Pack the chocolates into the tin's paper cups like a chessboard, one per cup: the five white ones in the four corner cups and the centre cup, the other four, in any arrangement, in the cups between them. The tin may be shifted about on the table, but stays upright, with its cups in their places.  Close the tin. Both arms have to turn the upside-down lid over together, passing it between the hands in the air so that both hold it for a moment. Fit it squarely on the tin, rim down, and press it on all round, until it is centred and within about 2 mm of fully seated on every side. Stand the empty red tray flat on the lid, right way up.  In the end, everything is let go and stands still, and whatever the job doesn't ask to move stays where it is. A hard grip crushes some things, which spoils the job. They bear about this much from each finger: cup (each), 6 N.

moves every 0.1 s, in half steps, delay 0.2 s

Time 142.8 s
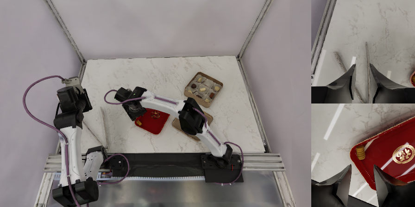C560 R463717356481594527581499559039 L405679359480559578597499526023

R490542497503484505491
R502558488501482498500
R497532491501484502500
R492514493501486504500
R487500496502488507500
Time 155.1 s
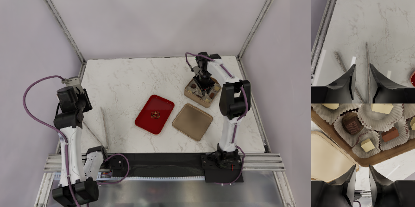C560 R560712387506599509587491548022 L405679359480559578597499526023

R485564454480452504500
R489544482488472505500
R486512504498482508500
R484502505500488508500
R486500498498490508500
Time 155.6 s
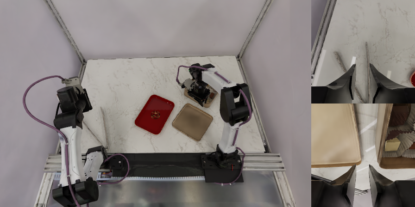C560 R557718375504600499562498578022 L405679359480559578597499526023

R487500496496492507500
R487500494496492505500
R491500495497494503500
R493498496
R497498495
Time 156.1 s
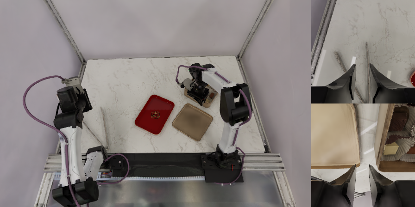C560 R555718376501600500559499581022 L405679359480559578597499526023

hold
hold
hold
hold
hold
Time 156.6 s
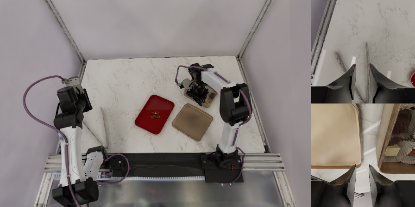C560 R555718376501600499558500582022 L405679359480559578597499526023

hold
R499526510506502502500
R495554517511502503500
R497576510510502503500
R499586504508500502500
R499576504506500502500
R499566504504500501500
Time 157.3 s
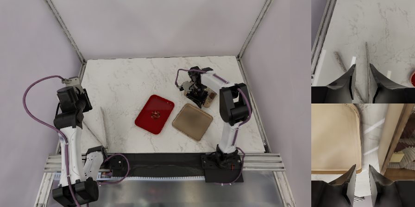C560 R555725375500600499558500582022 L405679359480559578597499526023

R499542504502500501500
R502526499500500500500
R502512499
R503510497
R503510497
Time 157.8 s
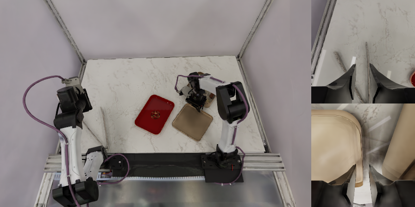C560 R555733374501600499558501582022 L405679359480559578597499526023

R503510497
R502508499
R502508499
R502506499
hold
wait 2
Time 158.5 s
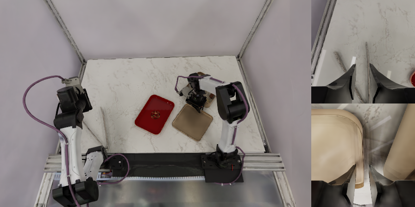C560 R555734373501600498558501582022 L405679359480559578597499526023

hold
R499500502502500499478 L500500500500500500518
R499500502502500499478 L500500500500500500518
R501500504502500499487 L500500500500500500513
hold
hold
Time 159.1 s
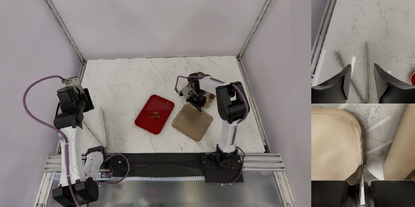C560 R555734373501600498558501582001 L405679359480559578597499526041

hold
R498462506506502502499
R498422508510502503499
R498368499507502504499
R498318491503502503499
R470302522527510523499
R443318543547518539499
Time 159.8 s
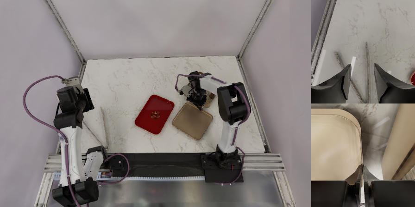C560 R555728374500600501558499582001 L405679359480559578597499526041

R424356552558522555499 L530484503516516501500
R409378566568524565499 L563466507534530500500
R401390577572522572499 L602468508547548497500
R398396576572518574499 L629466510556562496500
R400394574569512575499 L640472513555568492500
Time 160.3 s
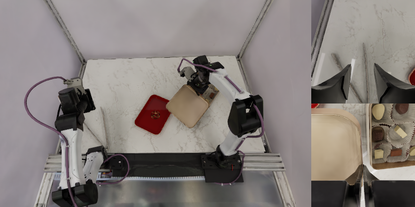C560 R547702383481593532565488575001 L409678359485554583598498519041

R402386575569508575499 L642474514553570491500
R406382570567502575499 L642472514552570488500
R409374566566500572499 L644464508556572488500
R412376563565494570499 L644466508553570485500
R415376560563492567499 L644474508548570485500
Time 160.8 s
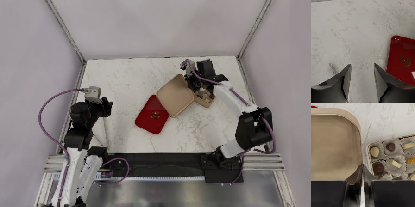C560 R534694392456566561575489565001 L434677358525527593597495476041

R420388557558488564499 L631472508546564487500
R422398556554486562499 L619470509546556487500
R424398552553484560499 L606474524537542488500
R427408547550484557499 L598474534533532489500
R437430535540484548499 L587490543518520495500
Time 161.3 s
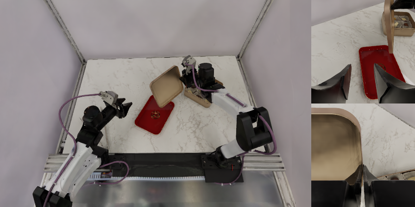C560 R523686401439532573576494565002 L458679360560507579580497440041

R445444529531486541499 L574508545506514500500
R461446519524490530499 L545494530506506500500
R472446510518492522499 L521468519512502495500
R480444504516494517499 L507444512519498493500
R484444504512496514499 L506448508519498493500
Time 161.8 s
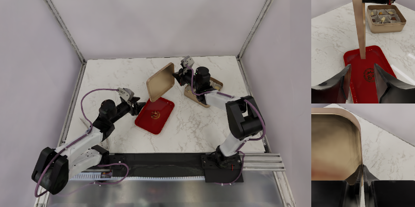C560 R515686407432511572573500569002 L473688366571511570571495429041

R487452502510496514499 L505458506514500496500
R487456502509496511499 L505462506514500496500
R489460503509496511499 L503468505511500497500
R491466502506498506499 L501478502507500498500
R495474503505498504499 L500490500
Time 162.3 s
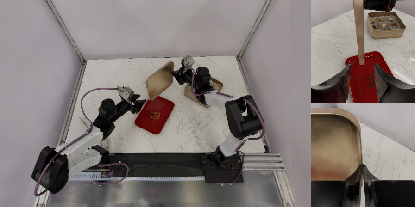C560 R513683407431506572572500570002 L474684367570506571571497430041

R499480504
R501484504 L500504500
R501492502 L500508500
R504496501 L500506500
L500506500
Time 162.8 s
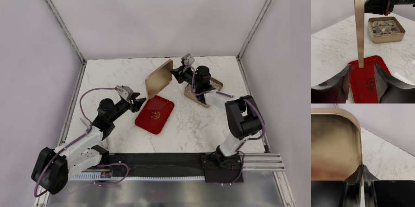C560 R512680407429502570571501571002 L474681368570502571571499430041

L500506500
L500506500
L500506500
L500506500
L501506498
L500506500
L500506500
L510496514504502499500
L522488530509502498500
L532488545509502498500
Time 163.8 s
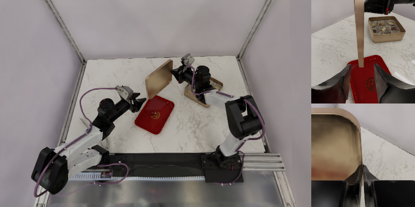C560 R512680407429502570570501571002 L474681368570503571571499430041

L537482549511502497500
L538480541511502497500
L538478534509502497500
L527480523509500497500
L512480514509500497500
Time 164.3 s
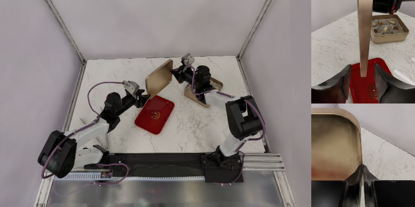C560 R512679407429502570570501571002 L480684375572506570570499428041

L502482507509498497500
L499484504507498496500
L499484504507498496500
L499486504507498496500
L499488504507498498500
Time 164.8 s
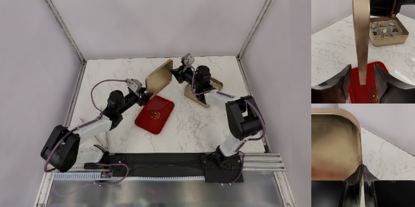C560 R512679407429502570570501571002 L483683377572505569569500428041

L499494502
hold
L501504498
L501506498
L501508498
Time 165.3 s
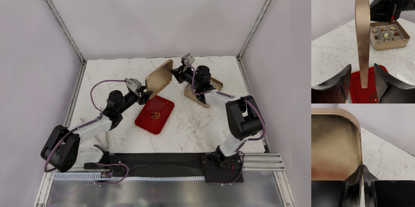C560 R512679407429502570570501571002 L482680378571501570570501429041

L501508498
L501508498
L501508498
L501506498
L498506499
L498506499498500499460
L498506499498500499460
L498506499498500499473
L498506499498500501488
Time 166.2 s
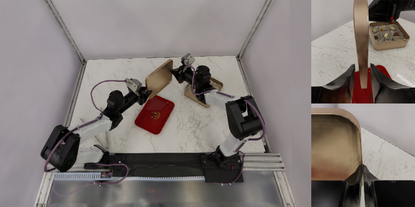C560 R512679407429502570570501571002 L483680378571501570570501429027

L498506499498500501488
L499506498498500501488
L499506498
L498506499
L498506499
L499506498
L498506499
L498506499
L498506499
L501506498
L501506498
L501506498
L498506499
L498506499
L499506498
R500502500500500500525 L501506498
R500500500500500500525 L501506498
R500502500500500500521
L503476505508500494490
L504460507513500491490
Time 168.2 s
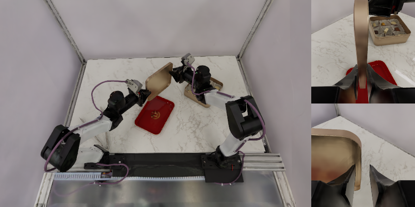C560 R512679407429502571571500571025 L482685377571508570570499429013

L504458507515500492490
L504460507513500491490
R518490476502500501500 L504464507512500493490
R536476450504498501500 L503470505510500495490
R570494421494504498500 L503478505507500496490
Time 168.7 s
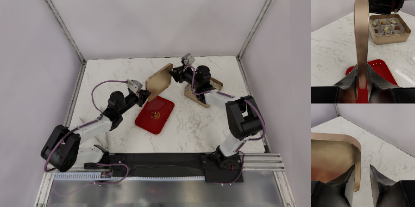C560 R512679407429502571571500571026 L482685377571506570570500429013

R601520403483512495500 L501484504
R610552408462526488500 L501490502
R605578417446536486500 L501494502
R594584424438540483500 L513506512505496512490
R598594425435544480500 L522516523509490526490
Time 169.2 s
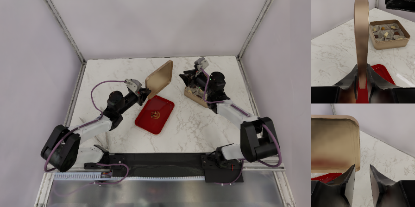C560 R526671394434500576576499566026 L482681378571502570570501429013

R603598423431546479500 L560530537517488547490
R604596421431548479500 L589546544520488565490
R607584417434548478500 L615562548526490581490
R610568414438550477500 L621570547528492592490
R615554412440552478500 L621568547533496598490
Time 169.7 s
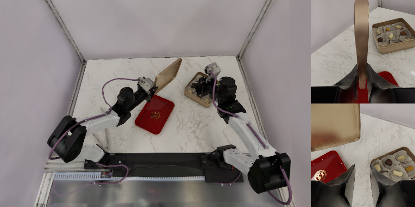C560 R542674380454524586589505546026 L495680383570505571569521430013

R614548407441552476500 L620566547536500601490
R602538420448546480500 L612564544537502599490
R585532432457540483500 L607564541535506598490
R555530458469526491500 L598564536534508596490
R530524478480516496500 L593562532532510593490
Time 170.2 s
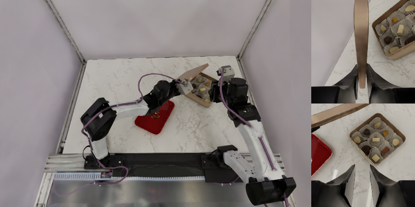C560 R560673368482546587598501519026 L525686392566521572545566440013

R514522488485508500500 L584558527530510587490
R509520492487506500500 L548554515520506567490
R508520494489506501500 L512550502509502547490
R495516496491500503500 L488548490500500534490
R495516496491500503500 L486538490497498522490
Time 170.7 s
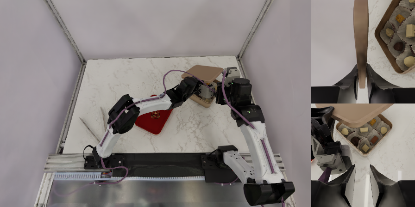C560 R566674365493552585599497510025 L545689400561529573512588454013

R495516496491500503500 L490534491495498517490
R495516496491500503500 L493532489496498513490
R495514496493500502500 L495528490495500511490
R497510497 L496522493496500507490
R499504498 L497518497
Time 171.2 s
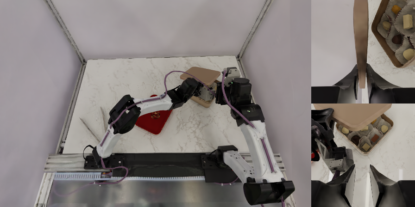C560 R566675365493553584600499509025 L544693399558535574502590456013

L496514499
L498510499
L498506499
L498506499
L498504499
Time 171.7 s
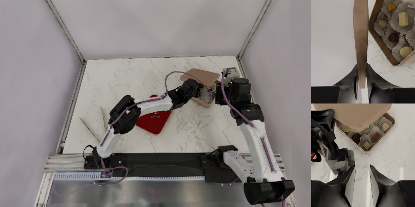C560 R566676364492555583600499509025 L543695398557538573499589455013

L498504499
L500504500
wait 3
R521496487502510501500
R543490475504518499500
R584496465502538501500
R617506460498552499500
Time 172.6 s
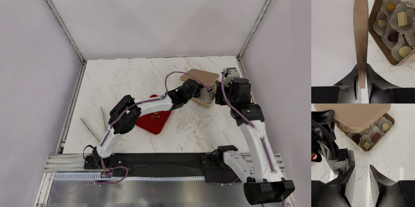C560 R566676364492555583600499509025 L543695398557538573499589454013

R631520462493560502500 L517500507506502508490
R630532464489560503500 L536500513510506516490
R609542472484550504500 L557490519516508517490
R587548481481538507500 L571474520519510514490
R550540492484522505500 L551462511516508509490
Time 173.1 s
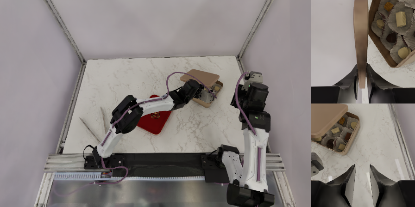C560 R586673358519551584597499478025 L544697399556539573497589455013

R524534497488510505500 L528460504511504503490
R507522498493504502500 L506466502508502502490
R504514495 L501470504
R506510495 L501468504
R504510495 L501468504
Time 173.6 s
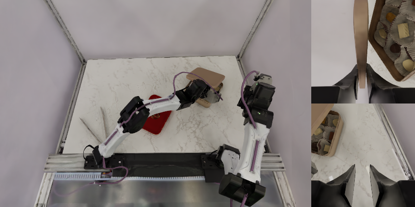C560 R597678357531557576592500462025 L553698401557538573489591460013

R503510497 L501470502
R502506499 L503472503
R502504499 L501478502
L500486500
L498492499
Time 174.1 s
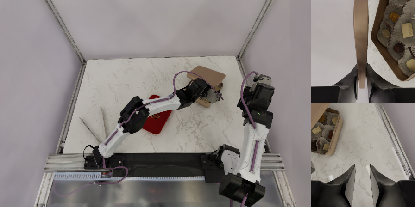C560 R597679356531558575592500462025 L553696402557537573489592462013

L498496499
L498496499
L498494499
L498496499
L498494499
L498496499
L498496499
L498496499
L498496499
L498496499
L501512502501496496490
L505528504502494494490
L505546504502494494490
L507568504502496494490
L509584498496496499490
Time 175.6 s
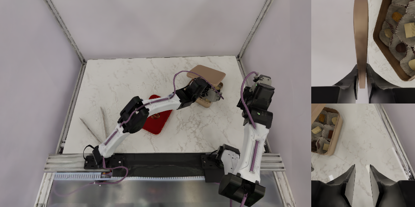C560 R597679356531558575592500462025 L553695402556536575490593463013

L509592497493498502490
L518584489493498502490
L527576481493500502490
L530568476496502507490
L535560475497504510490
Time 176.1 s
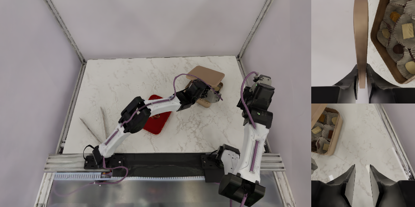C560 R597679356531558575592500462025 L553699402556534576492593464013

L526552483502506521490
L515546492505510533490
L497546497503508530490
L487552496501506525490
L481552488499502518490
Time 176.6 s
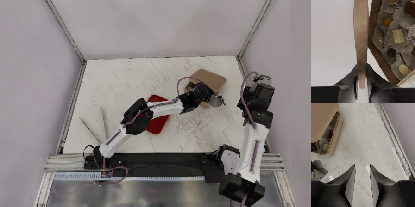C560 R597679356531558575592500462025 L557701398556537574486593465013

L477548480498502514490
L479534479503500505490
L478530475506500500490
L483540474512500493490
L487548475518500489490
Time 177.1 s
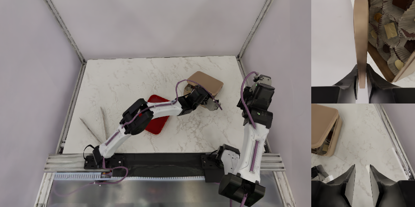C560 R597679356531558575592500462025 L554706397555540573477592467013

L490550478521500487490
L493550481521500486490
L496550484522500484490
L500552487524500482490
L502550492519500487490
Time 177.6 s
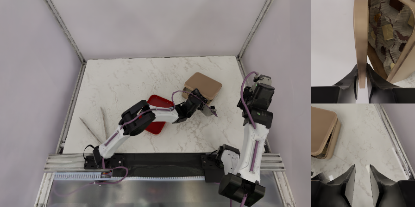C560 R597679356531558575592500462025 L550710393557527577484596478013

L502546492512500493490
L502534494507500498490
L502526494
L502534494
L502540494
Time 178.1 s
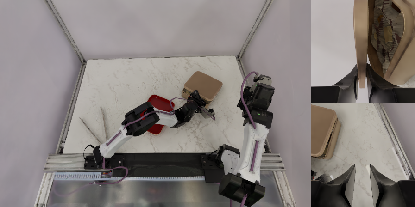C560 R597679356531558575592500462025 L550712392559516579491599486013

L502542494
L500538494
L499524496
L501508498
L501508498
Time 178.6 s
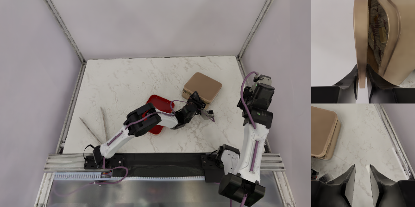C560 R597679356531558575592500462025 L550715392559515580491599488013

L501508498
L501508498
L501506498
L501506498
L501508498
L501506498
L501506498
L501506498
L501502498498500499514
L500498500501500498506
L499498498501500498505
L498496499
L493494496506500495500
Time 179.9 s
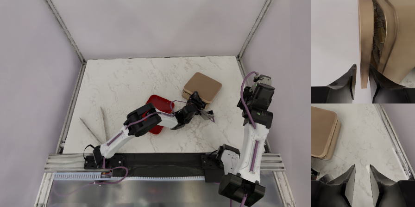C560 R597679356531558575592500462025 L550716392559515579491599487021

L490490491509500492500
L485486481514500490500
L480488475516500490500
L478472470510498495500
L476456470502498499500
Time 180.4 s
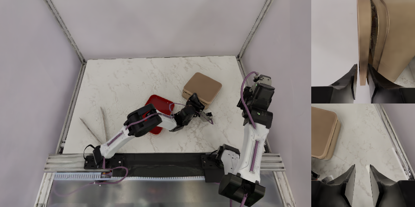C560 R597679356531558575592500462025 L549717389560512579494599489019

L476462476496496507500
L478452483492496506500
L488434498496496499500
L490438505499494496500
L493448508503496497500
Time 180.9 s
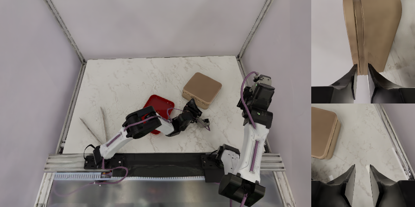C560 R597679356531558575592500462025 L545720382560518578488598487019

L493456508503496497500
L495456509504496495500
L495452509504496495500
L495452509506496494500
L498458508504496493500
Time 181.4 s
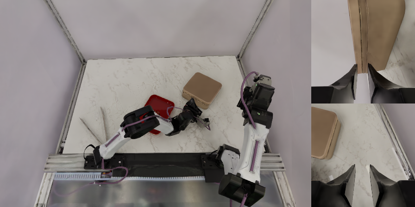C560 R597679356531558575592500462025 L545719382560520578487598485019

L498476508503498497500
L498494506
L499504504
L501504502
hold
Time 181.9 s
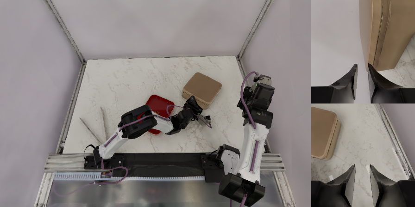C560 R597679356531558575592500462025 L545713382559516579491599487019

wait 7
L506490500493500504481
L511478499484500510481
L515474498476500518490
L516464496469500518500
L516462496467498519500
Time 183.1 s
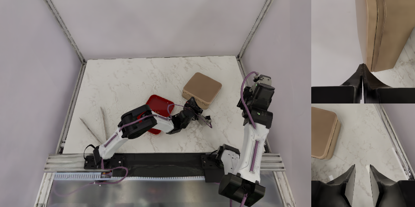C560 R597679356531558575592500462025 L545714383559520579487598485000

L514476496464498522500
L516504503462498528500
L515528511462500530500
L526542531467500526500
L531574549475500522500
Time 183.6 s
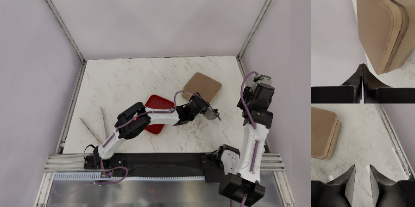C560 R597679356531558575592500462025 L551704384554538575477593470000

L515610540478500523500
L499624518483500522500
L491610495485502516500
L497582491491502508500
L497564489493502504500
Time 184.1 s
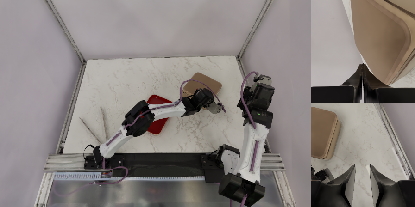C560 R597679356531558575592500462025 L556709393550548572471588462000

L498558491493500502500
L500550492493500502500
L502546494493500502500
L500546494493500502500
L500544492
